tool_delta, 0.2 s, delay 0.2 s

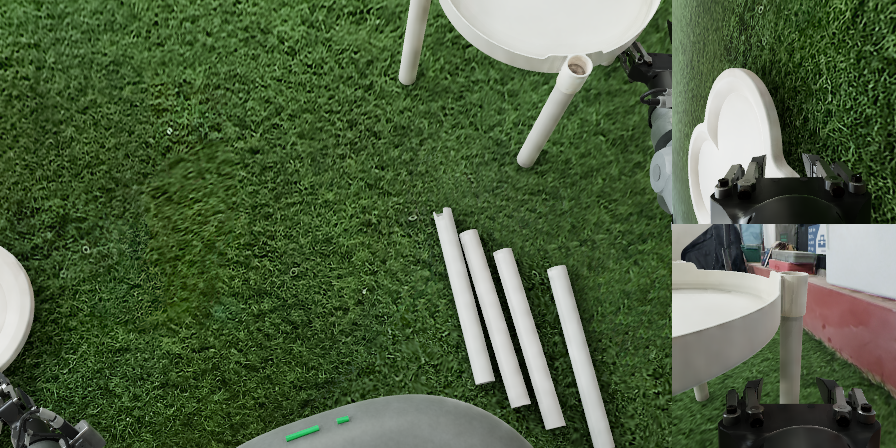R 464 1049 655, 4 34 94, 100 0 -4, 60. L -481 1207 146, -53 61 59, 42 79 -45, 40. Camera 1248, 0 95 31, 100 0 0

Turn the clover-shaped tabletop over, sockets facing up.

R500500500500500500499 L489493527500499501499
